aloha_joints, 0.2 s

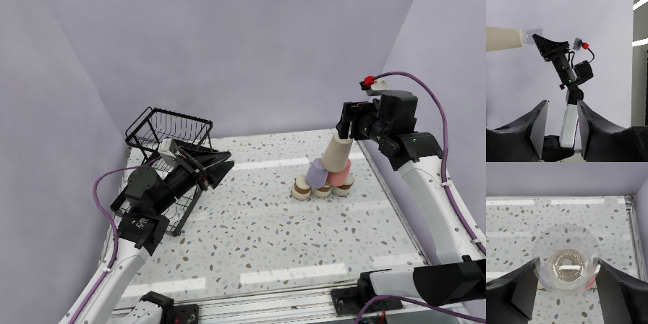R joints 2 77 90 -35 1 1, 401 -293 376, 92 1 -39, 1 -100 0, 62. L joints -22 57 54 10 27 -95, 265 77 428, 64 -76 10, -3 10 99, 34. Camera -108 56 873, 63 -3 -78, -9 -100 -3
[-0.390, 0.992, 0.937, 0.169, 0.472, -1.657, 0.39, 0.027, 1.352, 1.566, -0.605, 0.022, 0.011, 0.70]

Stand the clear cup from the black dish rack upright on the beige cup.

[-0.390, 0.992, 0.937, 0.169, 0.472, -1.657, 0.38, 0.028, 1.347, 1.564, -0.628, 0.022, 0.011, 0.66]
